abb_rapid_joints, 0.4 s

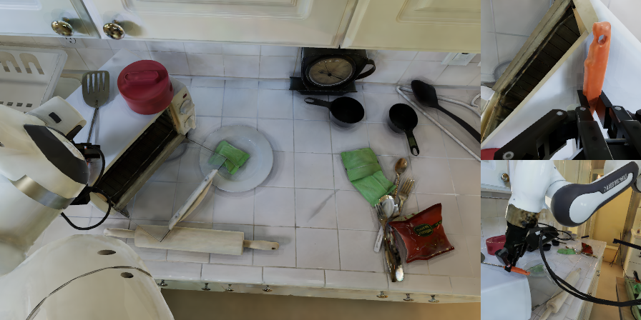R joints 11 13 23 -106 -20 132 46, 592 338 226, 31 0 -95, 2 100 1, 14. Camera 261 16 887, 41 -3 -91, -8 -100 -1
MoveAbsJ [10.6,12.7,23.3,-105.6,-20.1,131.7,46.3], vmax, fine, tool0;
g_MoveTo 14.2;

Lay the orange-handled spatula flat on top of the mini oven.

MoveAbsJ [12.1,13.6,22.0,-104.9,-21.6,131.6,48.2], vmax, fine, tool0;
g_MoveTo 43.3;
